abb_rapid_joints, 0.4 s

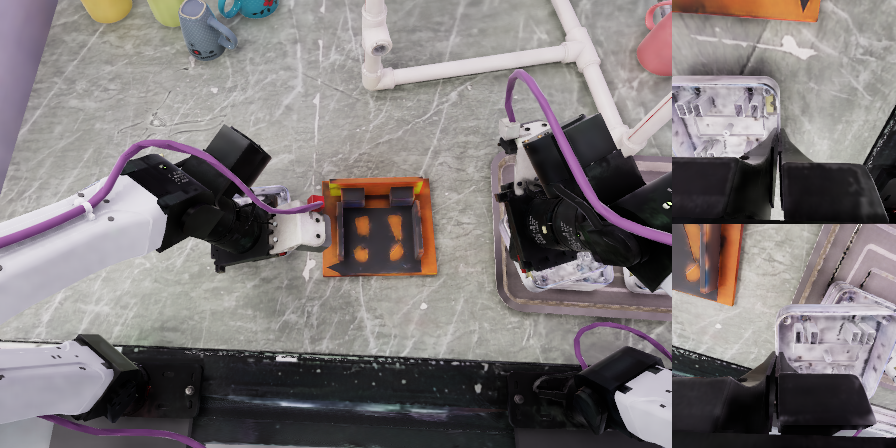R joints 30 63 47 -53 3 11, 179 -202 116, 34 14 -93, 32 -95 -3, 2. L joints -35 83 43 -38 16 47, 187 143 40, 2 -35 -93, -99 -10 1, 2. Camera -2 7 706, 34 3 -94, 3 -100 -2
T_ROB_R: MoveAbsJ [29.9,62.8,46.9,-53.4,2.5,11.0], vmax, fine, tool0;
T_ROB_R: g_MoveTo 2.4;
T_ROB_L: MoveAbsJ [-35.1,82.6,43.2,-37.9,15.9,46.7], vmax, fine, tool0;
T_ROB_L: g_MoveTo 2.3;

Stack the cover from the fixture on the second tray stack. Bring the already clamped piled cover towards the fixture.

T_ROB_R: MoveAbsJ [20.5,59.5,42.6,-53.2,8.7,22.2], vmax, fine, tool0;
T_ROB_R: g_MoveTo 0.0;
T_ROB_L: MoveAbsJ [-35.5,84.5,41.1,-32.0,15.4,45.7], vmax, fine, tool0;
T_ROB_L: g_MoveTo 0.0;
